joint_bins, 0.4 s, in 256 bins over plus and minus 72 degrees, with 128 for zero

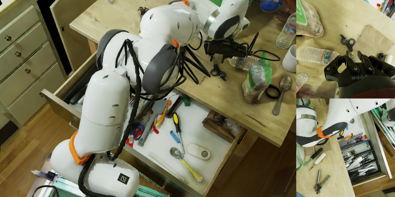R joints -5 31 -19 -93 11 123 -36, 639 -238 48, 0 0 -100, -14 99 0, 43. Camera -185 -219 1032, 48 17 -86, 33 -94 0

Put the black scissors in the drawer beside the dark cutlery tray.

128 128 129 127 126 131 126 122
